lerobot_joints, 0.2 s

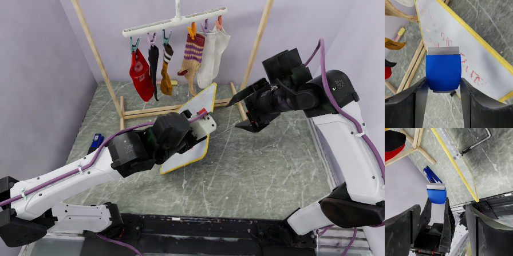R joints 35 90 121 -84 -1 86, 256 -77 364, 48 36 -80, -61 -52 -60, 61. L joints -60 67 70 -33 -26 17, 240 60 295, 77 -45 -45, -63 -62 -46, 41. Camera -126 46 831, 57 0 -82, 4 -100 3
{"right_j1.pos": 35.1, "right_j2.pos": 89.6, "right_j3.pos": 120.8, "right_j4.pos": -84.3, "right_j5.pos": -1.3, "right_j6.pos": 85.6, "right_grip.pos": 70, "left_j1.pos": -59.8, "left_j2.pos": 67.3, "left_j3.pos": 70.4, "left_j4.pos": -33.4, "left_j5.pos": -26.2, "left_j6.pos": 17.3, "left_grip.pos": 47}

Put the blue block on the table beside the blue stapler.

{"right_j1.pos": 36.6, "right_j2.pos": 88.7, "right_j3.pos": 118.8, "right_j4.pos": -77.4, "right_j5.pos": 4.9, "right_j6.pos": 78.5, "right_grip.pos": 70, "left_j1.pos": -52.2, "left_j2.pos": 61.1, "left_j3.pos": 62.8, "left_j4.pos": -30.0, "left_j5.pos": -23.9, "left_j6.pos": 14.0, "left_grip.pos": 0}
